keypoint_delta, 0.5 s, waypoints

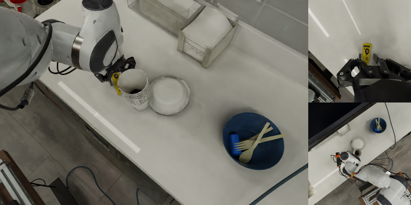R -131 721 450, 0 100 0, 93 0 36, 51. Camera 731, 0 89 45, 100 0 0

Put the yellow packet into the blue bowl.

R500500501541500514459500483
